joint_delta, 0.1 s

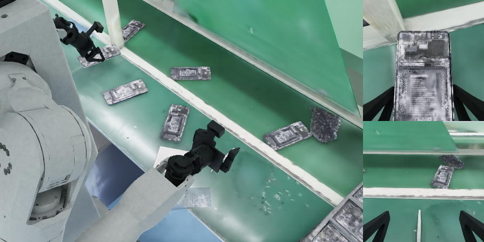R joints 30 -4 -3 126 -4 -25 0, 451 -250 149, 94 0 -34, 0 -100 1, 89. L joints -18 60 -7 -104 57 41 -3, 490 435 55, 54 -14 -83, -24 -97 1, 75. Camera -64 -564 997, 45 43 -78, 69 -72 0

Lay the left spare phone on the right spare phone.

R497501501501501496499499 L496501501496496492498480
